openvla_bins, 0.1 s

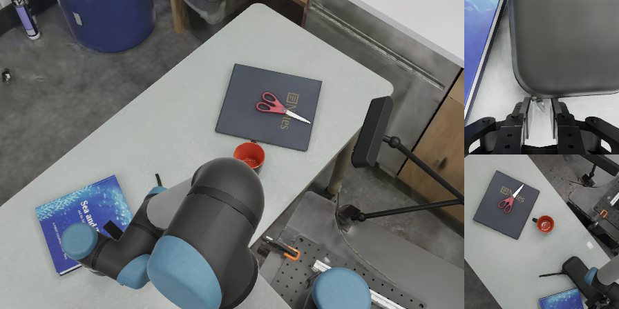R -299 305 1298, 7 44 90, 74 58 -34, 18. Camera 1304, 0 -51 -86

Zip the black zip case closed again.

128 128 128 128 128 128 54
